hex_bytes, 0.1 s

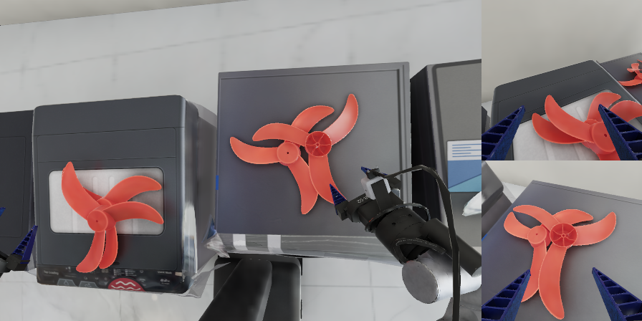R 123 740 -1, -45 65 61, 87 16 47, 89. L -662 561 -100, 37 29 88, 92 0 -39, 103. Camera 894, -20 98 6, 98 20 0

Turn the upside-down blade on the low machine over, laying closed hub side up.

8308148B98297EE802246800800800800800800000
